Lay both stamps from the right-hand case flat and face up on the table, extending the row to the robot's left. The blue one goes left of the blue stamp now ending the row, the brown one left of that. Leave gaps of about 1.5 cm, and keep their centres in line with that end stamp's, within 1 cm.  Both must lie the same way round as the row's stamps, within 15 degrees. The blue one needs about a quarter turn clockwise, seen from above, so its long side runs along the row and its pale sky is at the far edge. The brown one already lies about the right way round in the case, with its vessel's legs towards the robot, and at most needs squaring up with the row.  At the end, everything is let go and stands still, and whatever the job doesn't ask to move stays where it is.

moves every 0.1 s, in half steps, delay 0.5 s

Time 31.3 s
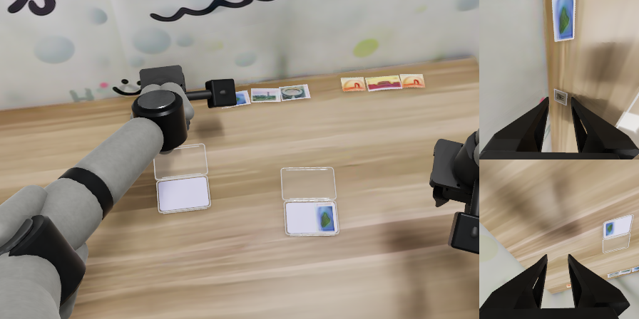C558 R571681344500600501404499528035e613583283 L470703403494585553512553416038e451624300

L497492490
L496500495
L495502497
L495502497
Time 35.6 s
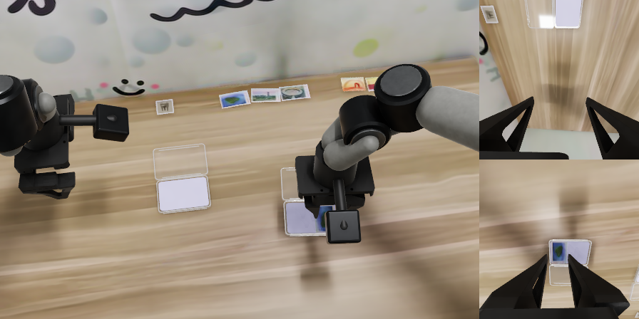C558 R532701351503599486400503498035e590611310 L437681360500600504513504401089e421595277

R496506501 L490500495
R497504503 L491500499497500499500
R499502503 L494500500
L496500501
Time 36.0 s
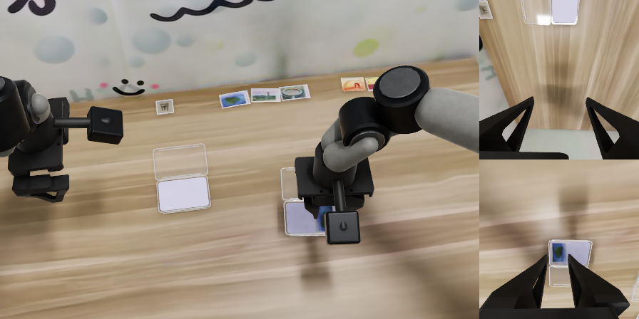C558 R532703351503599486400503498035e589612310 L435681358500600502513502401089e421594276

hold
hold
hold
hold
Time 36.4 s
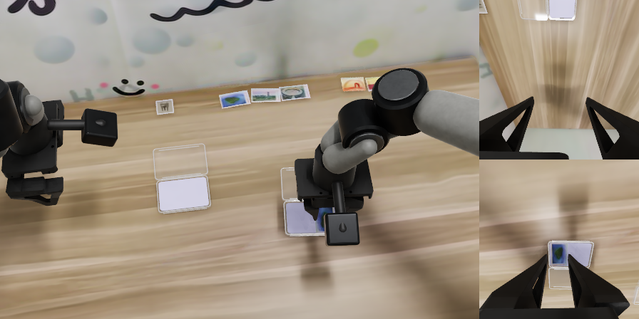C558 R532704351503599486400503498035e589612310 L434681357500600500513500401089e420594276

hold
hold
hold
R496504501
R494506502
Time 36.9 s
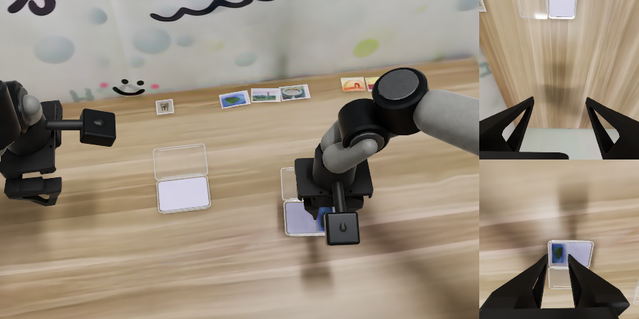C558 R532704351503599486400503498035e589613311 L433681357500600500514500401089e420594276

R496510499
R498512501
R500512500
R500508500
R497506499
R498506501
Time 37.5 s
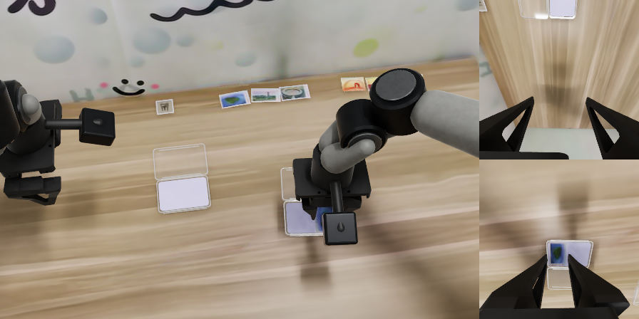C558 R531705351503599486400503498035e588613311 L433681357501600500514500401089e420594276

R500506500500500500495
R501504497500500500495
R503504497500500500495
R503504497500500500495
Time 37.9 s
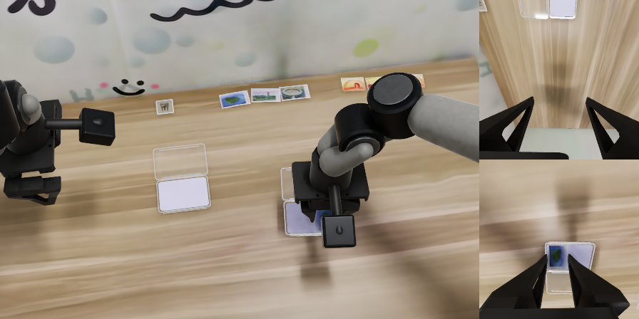C558 R531707352503599486400503498035e588615311 L433681357501600500514500401089e420594276

R505504496499500498495
R503502497499500498495
R504502499500500500495
R504502499500500500495
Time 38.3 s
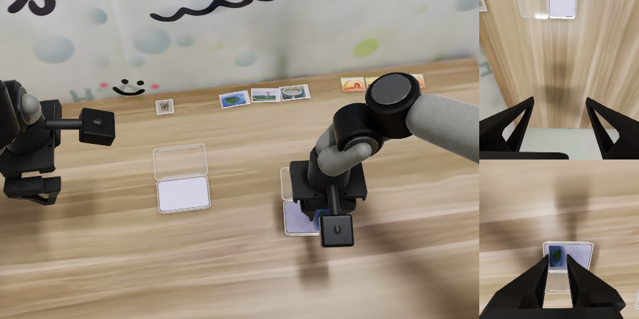C558 R531707352502599487400502497030e587615311 L433681357501600500514500401089e420594276

R504496499499500498509
R502490499
R500478500
R500468500
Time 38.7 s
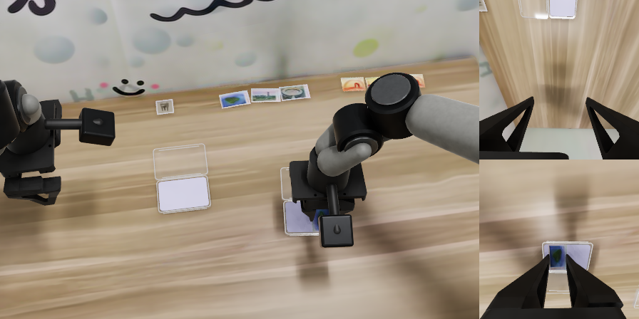C558 R530707352502599487400501497028e587615311 L433681357501600500514500401089e420594276

R497460505
R495458512
R497472509
R496484508
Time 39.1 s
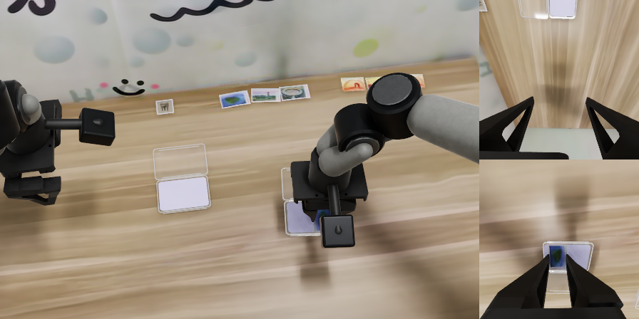C558 R531707351502599486400502497028e588615311 L433681357501600500514500401089e420594276

R495490504
R493490504
R496490506
R496490506
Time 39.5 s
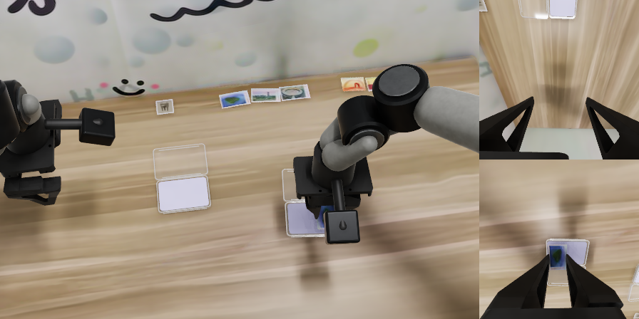C558 R532702351503599486400502497028e589612311 L433681357501600500514500401089e420594276

R496492506
R497494503
hold
hold
hold
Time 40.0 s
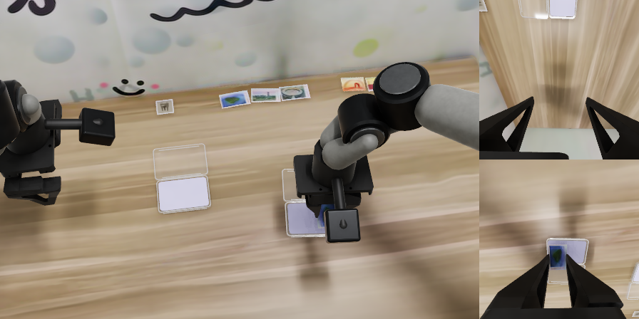C558 R532701351503599486400502497028e589611311 L433681357501600500514500401089e420594276

hold
R495498504504514507500
R492496509510530511500
R486494515511536513500
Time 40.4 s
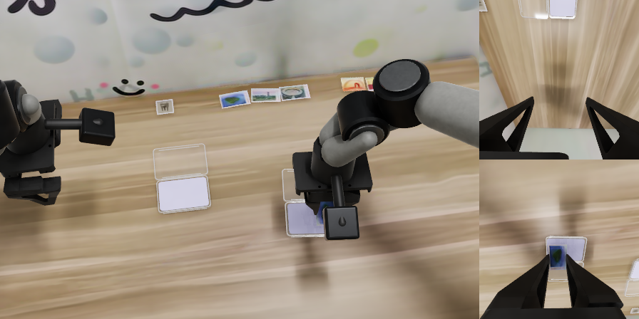C558 R531700351502599486400502497028e590610310 L433681357501600500514500401089e420594276

R482496516508534512500
R467494527509534514500
R455490537509534516500
R450490546509530514500
R442490548509526514500
R447492538506522513500
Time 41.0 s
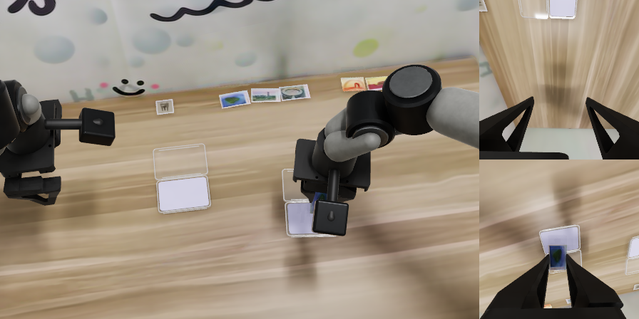C558 R529698355494600494402495517028e593609308 L433681357501600500514500401089e420594276

R453498538504522511500
R450498546506524511500
R451496543507522510500
R446498542507520510500
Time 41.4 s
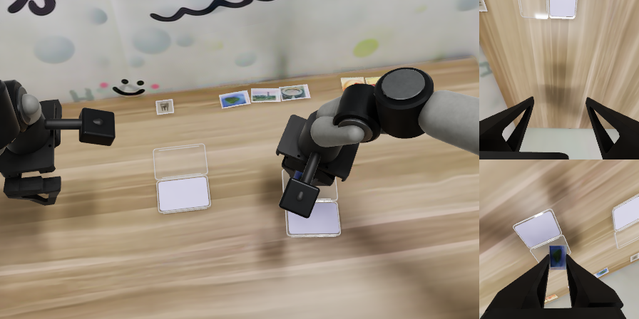C558 R523695363487599503408487537028e593610308 L433681357501600500514500401089e420594276

R447500551507524510500
R452500547507524510500
R448500542508522512500
R448504548507524510500
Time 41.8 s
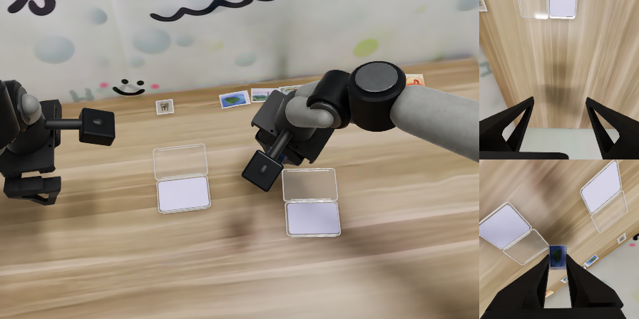C558 R512693373480597511418477552028e587615311 L433681357501600500514500401089e420594276

R451504545507522508500
R447502544507522510500
R444504549510524511500
R453506542507522510500
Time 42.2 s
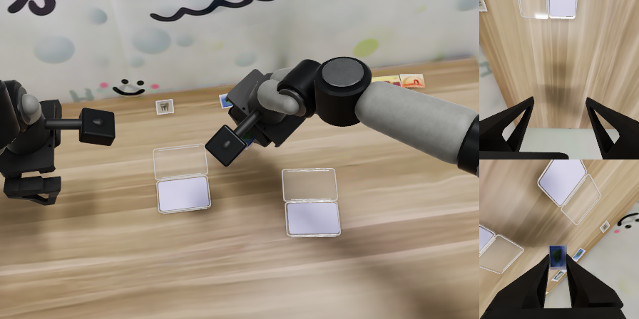C558 R503692381477596518428470563028e580618314 L433681357501600500514500401089e420594276

R452510534508524512500
R457510537510526511500
R468512525507518508500
R473514519505522509500
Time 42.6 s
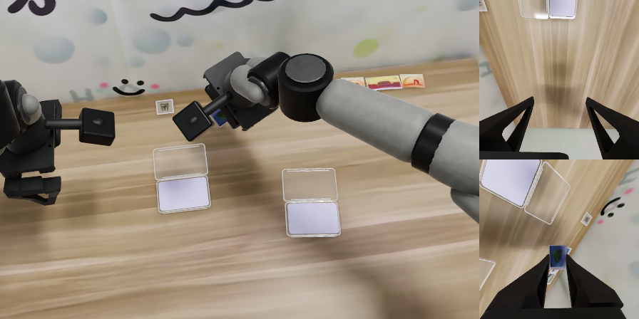C558 R493691393475592529444462573028e569623316 L433681357501600500514500401089e420594276

R478512522507528510500
R481514512507520508500
R483514505507522510500
R493512511510532511500
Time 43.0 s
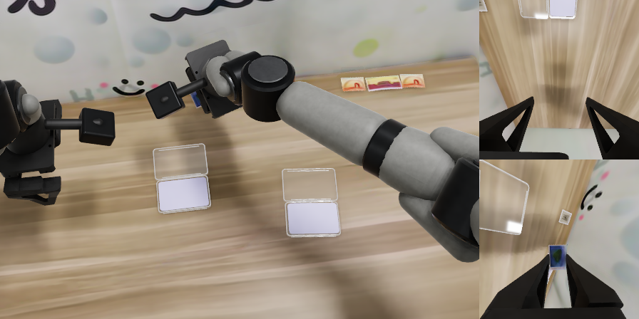C558 R485692401474589538460454579028e557627317 L433681357501600500514500401089e420594276

R497520503506520506500
R494524496
R502518499
R503512501
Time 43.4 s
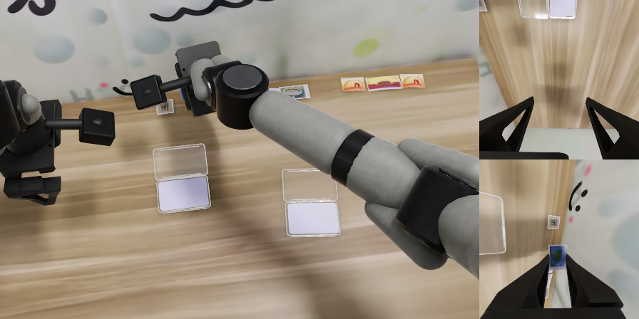C558 R481693404476585547476448582028e549629316 L433681357501600500514500401089e420594276

R498514501
R498516501
R497518499
R497514499
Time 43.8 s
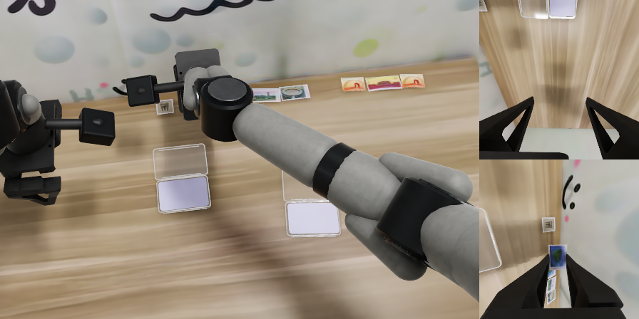C558 R480696405478583552488445583028e545632315 L433681357501600500514500401089e420594276

R497508499
R497504499
R498504501
R500506500
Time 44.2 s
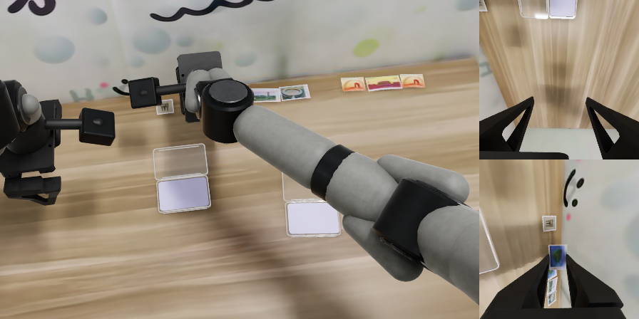C558 R480698405479583552488445582028e545632314 L433681357501600500514500401089e420594276

R498504501
R499506498
hold
hold
hold
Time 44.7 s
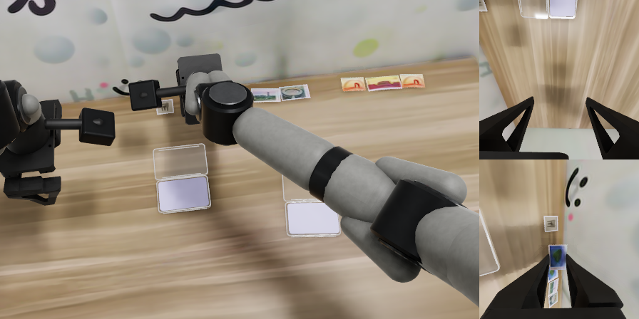C558 R480699405479583552488445583028e544633314 L433681357501600500514500401089e420594276

hold
R502514506
R503528510
R503526501
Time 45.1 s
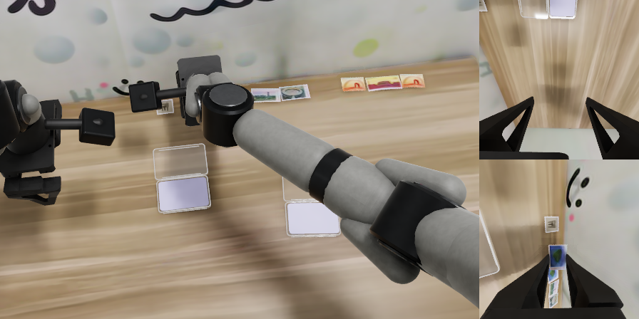C558 R480699405478582552488445582028e544633314 L433681357501600500514500401089e420594276

R496514495
R494504500
R496500501
R500500500500500500514
R500500500500500500510
hold
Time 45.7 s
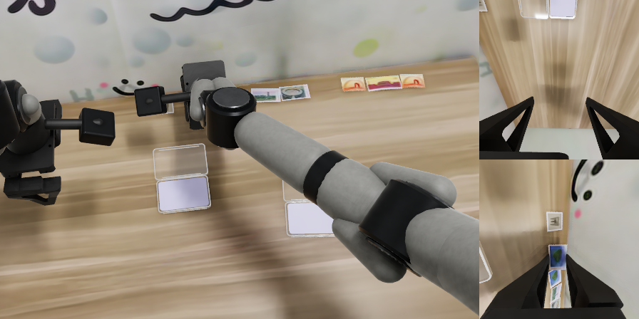C558 R481704406479583552488445582028e541633314 L433681357501600500514500401089e420594276

hold
hold
hold
R503492495
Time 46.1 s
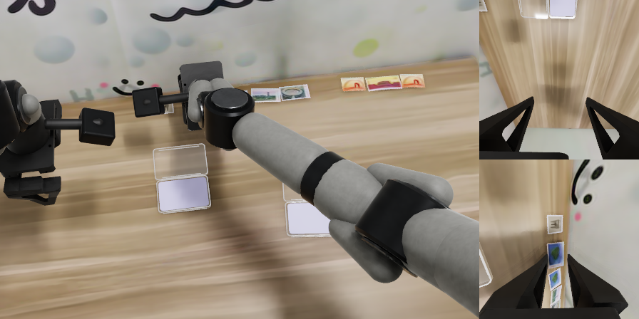C558 R480704406478582552488445582036e540633314 L433681357501600500514500401089e420594276

R503482491
R510466480
R520456470
R524450469497502499511
R526444475499502498511
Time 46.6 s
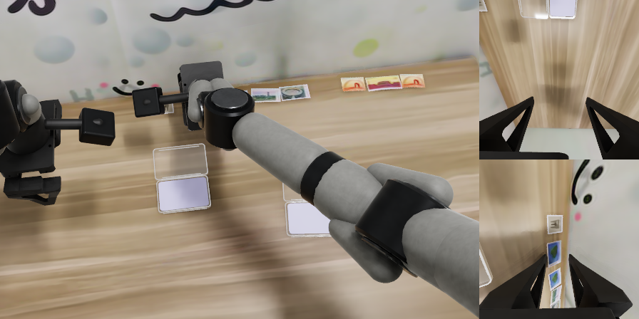C558 R480704406478582552488445582038e540633314 L433681357501600500514500401089e420594276

R518456484500502500518
R513472489500502500513
R511490494499502498507
R508498498
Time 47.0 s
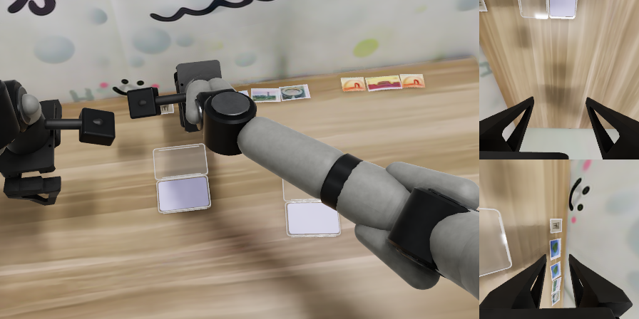C558 R480698402477582553487444582038e549635314 L433681357501600500514500401089e420594276

R504498499
R502498499
R502496499
hold
